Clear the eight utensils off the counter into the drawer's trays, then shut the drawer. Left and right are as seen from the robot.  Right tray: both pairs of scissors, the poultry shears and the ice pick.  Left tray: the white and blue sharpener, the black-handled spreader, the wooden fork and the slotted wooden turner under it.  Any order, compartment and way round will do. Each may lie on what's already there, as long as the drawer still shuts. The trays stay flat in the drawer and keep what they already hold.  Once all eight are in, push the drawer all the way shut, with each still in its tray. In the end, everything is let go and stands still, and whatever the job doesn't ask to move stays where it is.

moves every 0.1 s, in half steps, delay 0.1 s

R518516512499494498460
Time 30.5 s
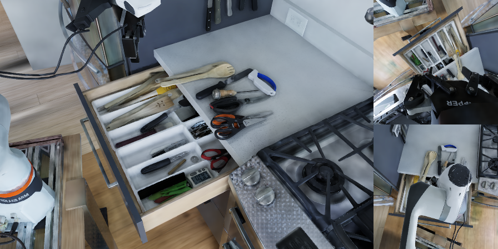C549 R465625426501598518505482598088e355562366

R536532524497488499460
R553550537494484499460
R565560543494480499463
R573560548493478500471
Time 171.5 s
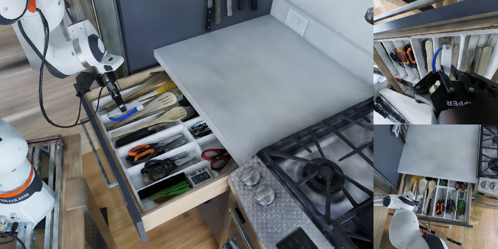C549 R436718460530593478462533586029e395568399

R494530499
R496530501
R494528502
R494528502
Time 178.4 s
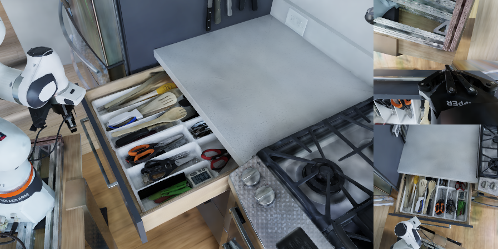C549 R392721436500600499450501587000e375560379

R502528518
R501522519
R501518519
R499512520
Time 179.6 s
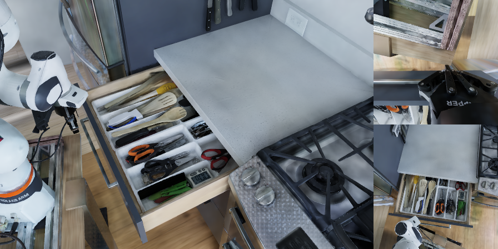C549 R393725438500600500452500588000e380561386

hold
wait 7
R509498503
R517496508
R529498514
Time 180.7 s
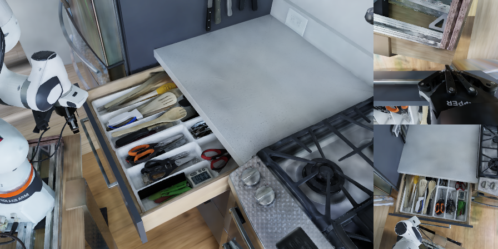C549 R393725439500600500452500588000e381561386

R536498517501500497500
R547500524501500494500
R554504527502502492500
R573506538507504488500
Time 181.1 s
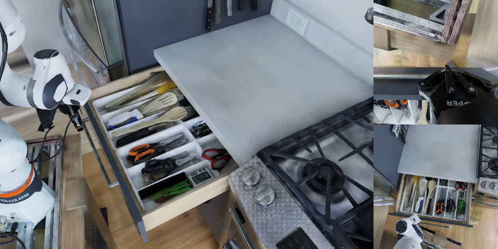C549 R397724441503600501450500587000e383562387

R591506550508506487500
R584506547509506489500
R592508554509506489500
R592508559508504487500
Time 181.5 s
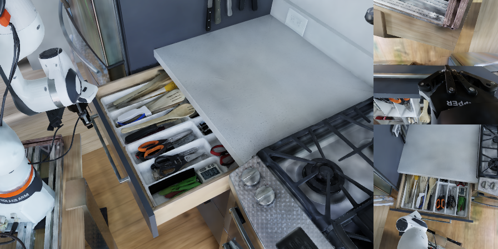C549 R408724445510599505451500587000e390563389

R575508551507504488500
R577510554508502487500
R579510558507502486500
R568510551507502488500
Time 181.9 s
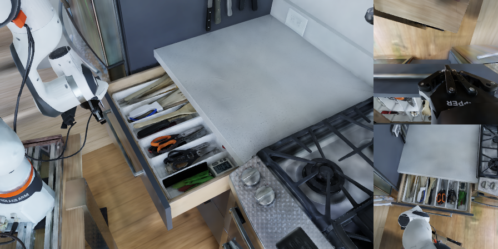C549 R419724451517598509452500587000e395565392

R575510555508502487500
R582510558509500484500
R572510553507500486500
R579510558507500486500
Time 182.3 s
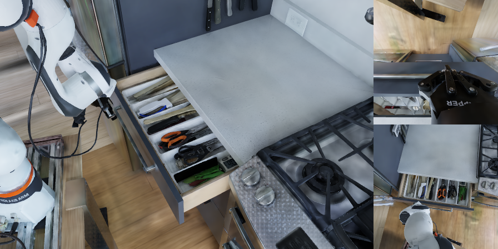C549 R429724456524596513452500588000e399568396

R586510560509502484500
R575510555507502486500
R582510558506502484500
R587510562507500481500
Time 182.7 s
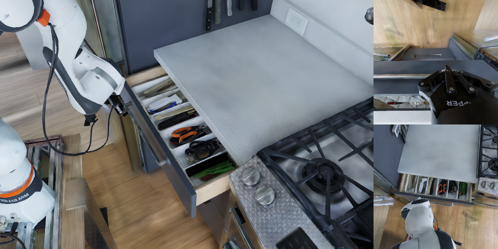C549 R439724462530594517452499588000e403570399

R575510555506500484500
R582510558508500483500
R586510560508500483500
R575510555507500486500
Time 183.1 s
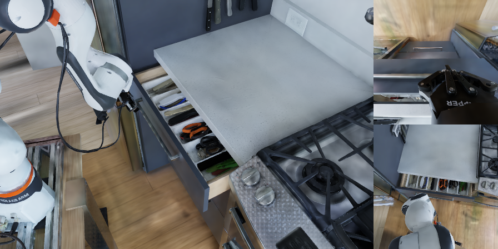C549 R449724467537591520452500588000e406573403

R582510558509500484500
R586510560509500484500
R574510554507500486500
R581510557509502484500
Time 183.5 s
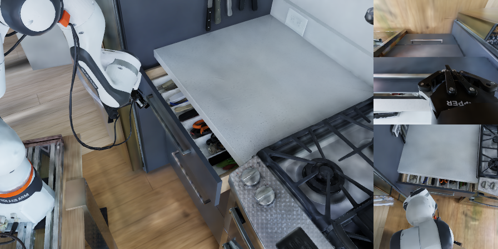C549 R460724473543587524452500588000e409577405

R586510560509502482500
R574510554509500484500
R574510554505500489500
R570510552504500495500
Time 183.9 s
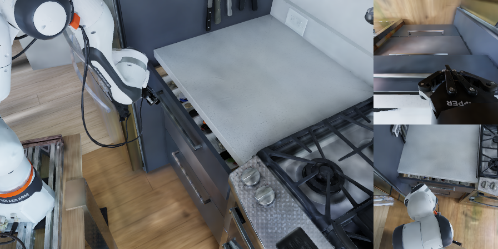C549 R470724479549583527452500588000e413580408

R552510542
R548510540
R541510535
R530510531
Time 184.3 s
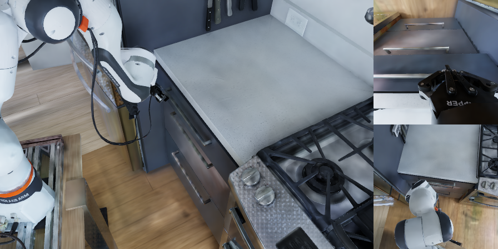C549 R478724483552581527453500588000e416583409

R526510528
R523510528
R519510526
R518510524
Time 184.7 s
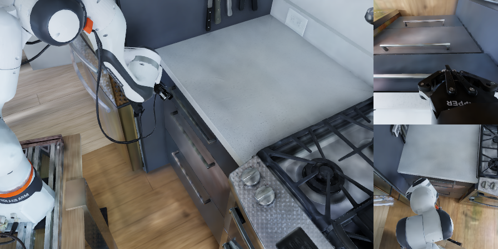C549 R482724485552581527453500588000e418585410

R518510524
R514510522
R514510522
R514510522
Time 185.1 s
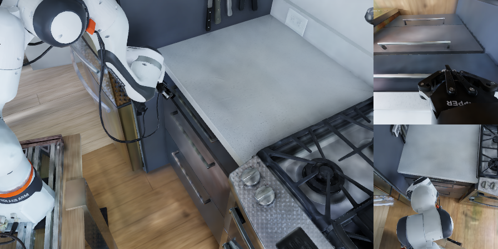C549 R484724486551581527453500588000e419586411

R513510520
R512508521
R511506519
R511504519
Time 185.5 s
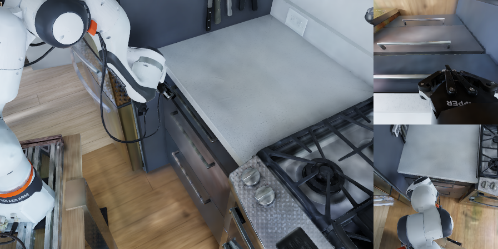C549 R484725486551582527453500588000e419587411

R509502518
R509502518
R509502518
R508500516
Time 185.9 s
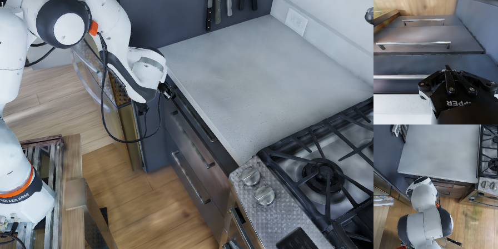C549 R484726487550582527453500588000e420588411

R507498514
R508496512
R508494512
R507494510
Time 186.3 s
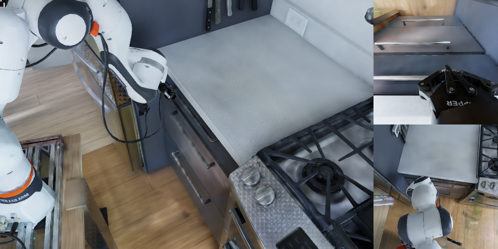C549 R484726487550583527452500588000e420588412

R507494510
R507494510
R507494510
R507494510
R507492510
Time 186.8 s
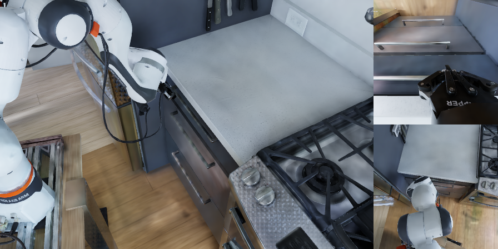C549 R484727488549583527452500588000e420588412

R508492509
R507492507
R489488498
R471484488
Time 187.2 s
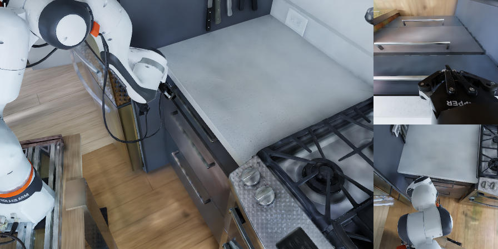C549 R484727488549583527452500588000e420588412

R451474477499500503540
R432466466496500508540
R415456451492502513540
R403452437488500518540
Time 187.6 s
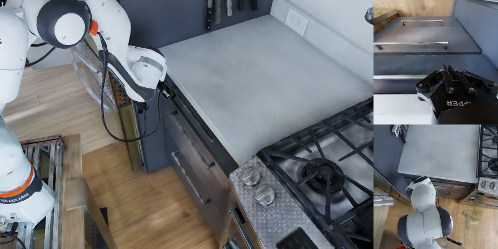C549 R481724489548584527452499588020e418586410

R399454428486500519540
R400462422486500519540
R406474423485500517540
R418488432487500513540
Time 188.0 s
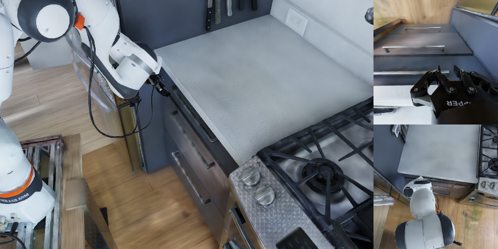C549 R474716485542588524452499588054e414579406

R423494436489500512534
R430498438489502512525
R436500440489502512517
R438500440489502509508
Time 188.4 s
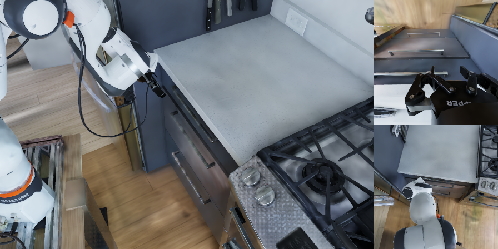C549 R470714483537590523452498588088e411576403

R440500442489500509500
R441502441488502508500
R442502442488502508500
R446504445488502508500
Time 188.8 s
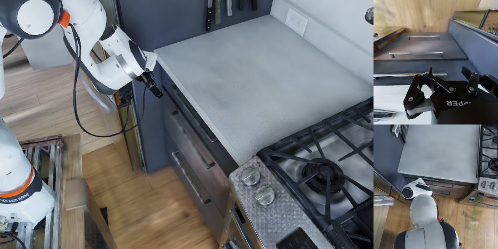C549 R467712482535591522451497587088e409574400

R450506447489502505500
R456508448489502505500
R457510450491502504500
R461512452491502504500
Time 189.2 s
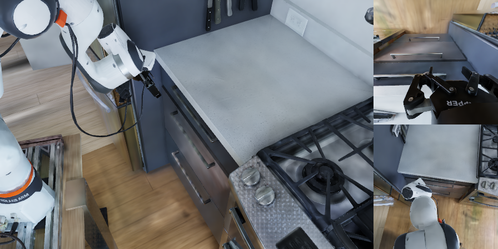C549 R466712481534592522451497587088e408573399

R461512452491502504500
R464512457492502503500
R469510465492502503500
R479508476
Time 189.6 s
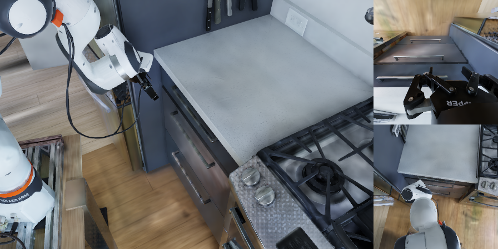C549 R462712477533592519452499587088e407572398

R489506488
R496504498
R502502503
R504502507
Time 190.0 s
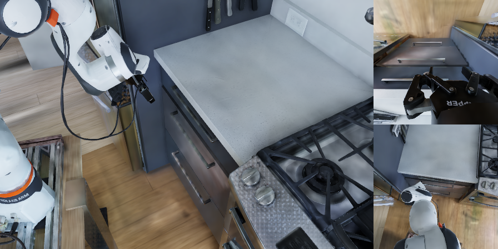C549 R460713475533593517452500588088e406571397

R504502507
R504502507
R504502507
R504502507
R504502507
R503502505
R503504505
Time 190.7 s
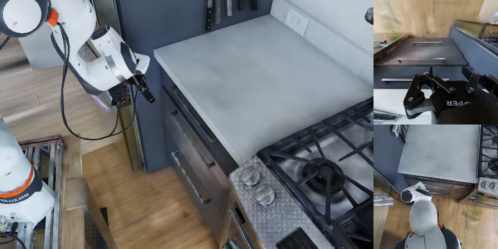C549 R460713475533593517452500588088e406571397

R502504503
R501506502
R501506502
R499506503
R501504502
hold
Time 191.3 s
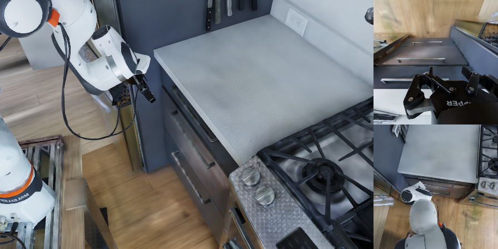C549 R461713475533593517452500588088e406571397

hold
hold
hold
hold
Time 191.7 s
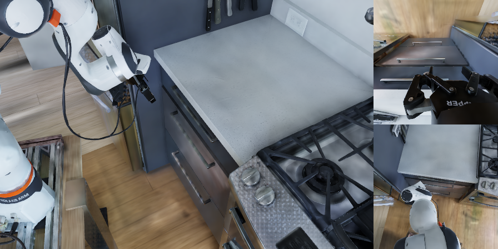C549 R461713475533593517452500588088e407571397

hold
hold
hold
hold
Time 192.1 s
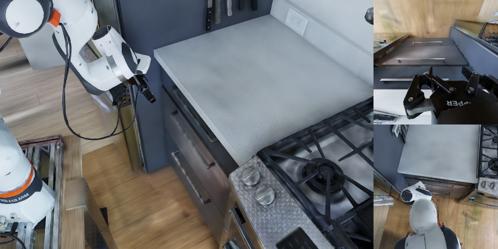C549 R461713475533593517452500588088e407571397

hold
hold
hold
hold
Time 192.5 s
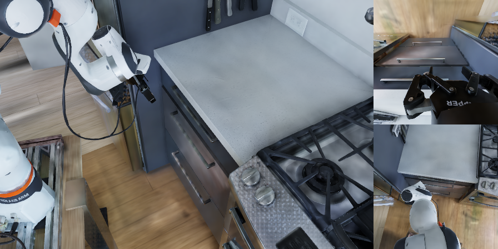C549 R461713475533593517452500588088e407571397

hold
hold
hold
hold
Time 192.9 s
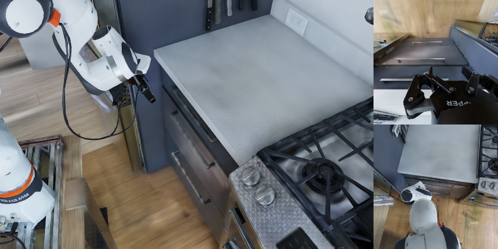C549 R461713475533593517452500588088e407571397

done
